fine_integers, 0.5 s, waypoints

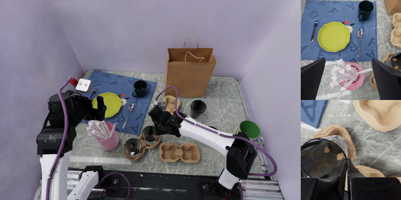R 242 15 115, 43 24 -87, 27 -95 -13, 4. L 238 288 351, 89 -16 -44, -17 -99 1, 87. Camera -120 39 935, 56 3 -83, 5 -100 0
24202,1468,11469,-28445,-3486,-7027,366,23770,28777,35057,25756,-2185,16104,8652

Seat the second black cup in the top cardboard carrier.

24141,1467,11628,-28260,-3522,-7138,12,23868,28796,35108,25800,-2229,16016,8714
